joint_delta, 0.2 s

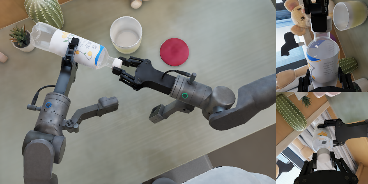R joints 53 50 -112 -110 -102 48 12, 389 -6 205, 71 71 -1, -61 62 50, 30. L joints 5 27 18 -118 67 -7 -32, 468 79 208, 78 -53 -35, -25 25 -94, 59. Camera 173 40 1038, 16 -7 -98, -40 -92 0

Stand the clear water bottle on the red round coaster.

R502493502505503496501470 L500500500500500500500460
